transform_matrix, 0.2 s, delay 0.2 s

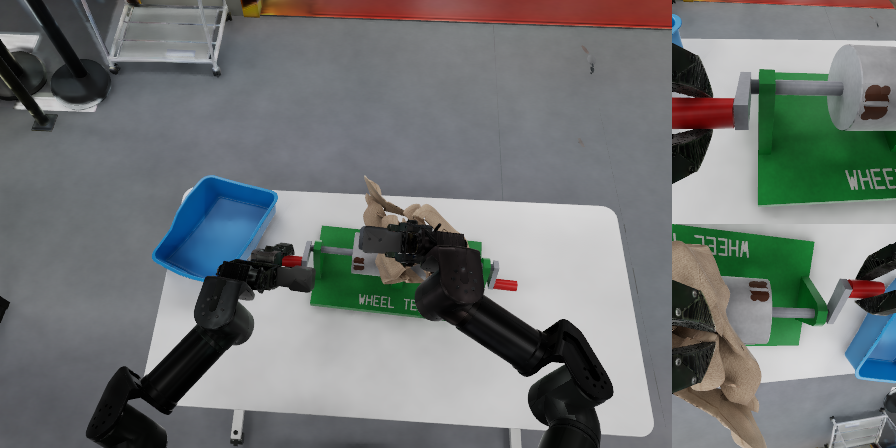R 600 -93 230, 45 29 -85, 89 -12 43, 11. L 600 135 125, 49 -28 -83, -84 11 -53, 27. Camera 79 2 1354, 45 2 -89, -1 -100 -2
right matrix: -0.023 0.895 0.446 0.600 0.950 -0.119 0.288 -0.093 0.311 0.430 -0.848 0.230; gripper: 0.011
left matrix: -0.241 -0.841 0.485 0.600 -0.954 0.114 -0.276 0.135 0.177 -0.529 -0.830 0.125; gripper: 0.027

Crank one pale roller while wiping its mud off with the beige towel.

right matrix: -0.027 0.898 0.439 0.598 0.950 -0.114 0.292 -0.090 0.312 0.425 -0.850 0.230; gripper: 0.000
left matrix: -0.239 -0.831 0.502 0.606 -0.956 0.110 -0.273 0.137 0.172 -0.545 -0.820 0.132; gripper: 0.000
